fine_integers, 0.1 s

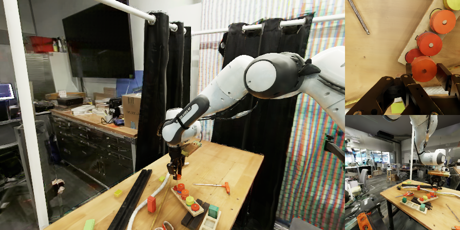R 669 -50 95, -8 0 -100, -24 97 2, 35. Camera 136 468 606, 71 -65 -25, -68 -74 -1
66911,-5048,9523,3713,-30436,-168,3535

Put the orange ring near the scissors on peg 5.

67579,-5361,8522,3922,-30644,-358,12
